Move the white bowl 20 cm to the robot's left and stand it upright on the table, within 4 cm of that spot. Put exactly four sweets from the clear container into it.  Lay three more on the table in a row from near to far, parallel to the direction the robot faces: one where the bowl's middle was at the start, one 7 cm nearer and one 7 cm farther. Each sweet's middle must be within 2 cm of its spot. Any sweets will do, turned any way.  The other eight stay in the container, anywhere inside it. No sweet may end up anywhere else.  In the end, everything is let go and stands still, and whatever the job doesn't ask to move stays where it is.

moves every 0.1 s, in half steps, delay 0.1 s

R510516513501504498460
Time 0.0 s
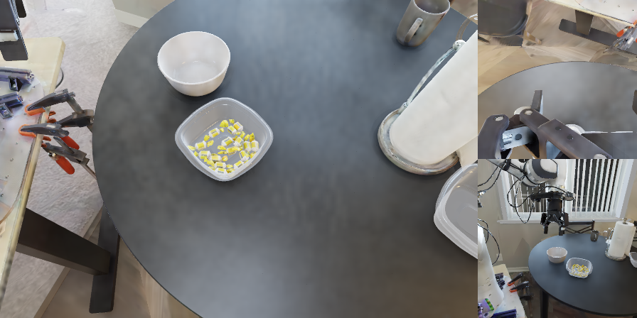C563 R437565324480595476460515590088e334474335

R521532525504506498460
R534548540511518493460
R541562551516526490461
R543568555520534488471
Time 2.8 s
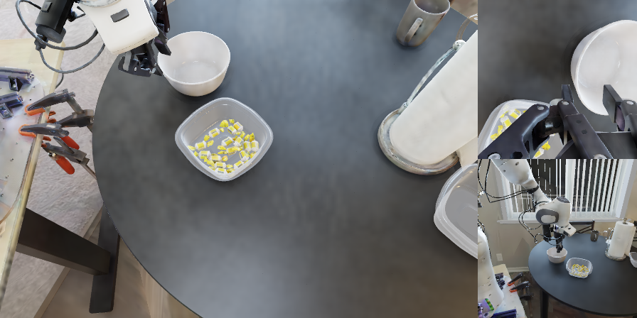C563 R466608360509595528533470589037e368473338

R515504504
R515500504
R514498501
R513498503
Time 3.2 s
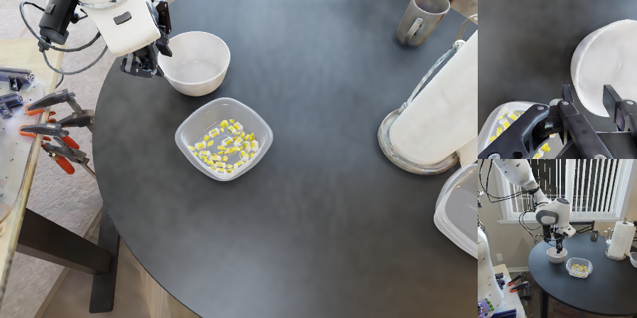C563 R466609361509596528534470589037e370473339

R512500502
R512500502
R507502501
R504500501
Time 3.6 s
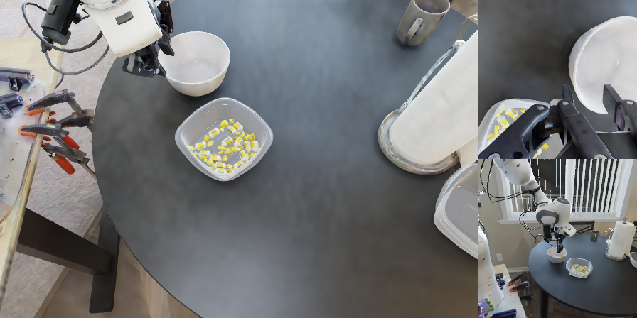C563 R467609361510595529533469589037e370473339

hold
hold
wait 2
R500522503
R503544505
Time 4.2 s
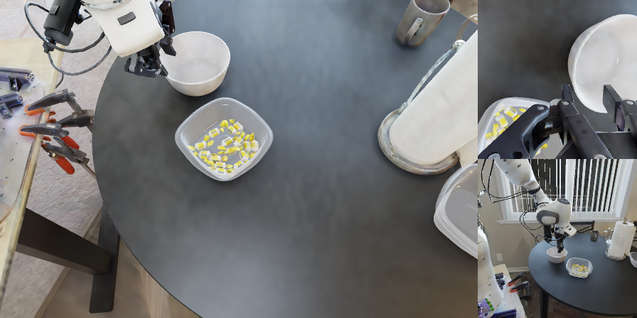C563 R468609361511595529533469589037e371473339

R505568509
R507584511
R507568511
R510562513
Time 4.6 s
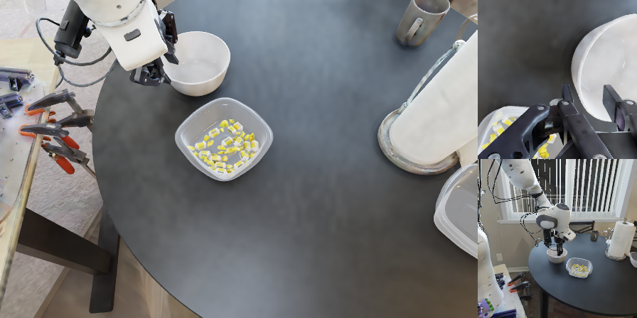C563 R468617362511595529533469589037e377475341

R513552513
R511540512
R510536510
R508532512
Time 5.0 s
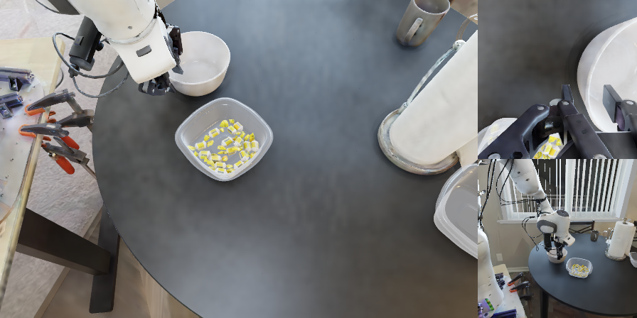C563 R468624364510595529533469589037e385478343

R507528511
R507522511
R507520508
R507518508
